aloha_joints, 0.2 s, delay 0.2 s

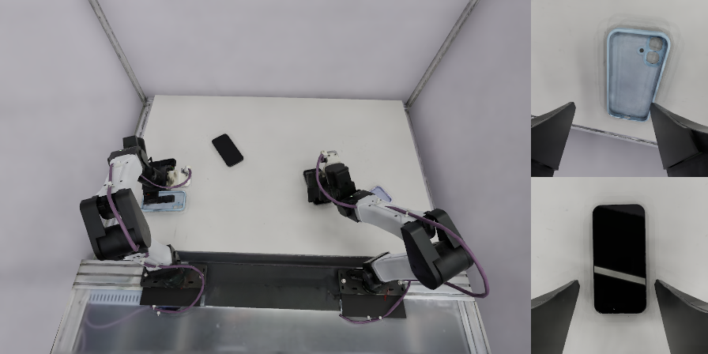R joints 29 79 31 5 10 11, 304 -165 51, 72 20 -67, 24 -97 -3, 90. L joints 18 86 57 -53 17 102, 272 382 74, 20 -23 -95, -98 -10 -18, 90. Camera -168 14 949, 49 2 -87, 3 -100 0
[0.312, 1.492, 0.989, -0.917, 0.298, 1.786, 1.00, 0.500, 1.378, 0.545, 0.083, 0.167, 0.193, 1.00]

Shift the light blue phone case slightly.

[0.329, 1.561, 0.977, -0.911, 0.271, 1.845, 1.00, 0.490, 1.411, 0.540, 0.137, 0.156, 0.171, 1.00]
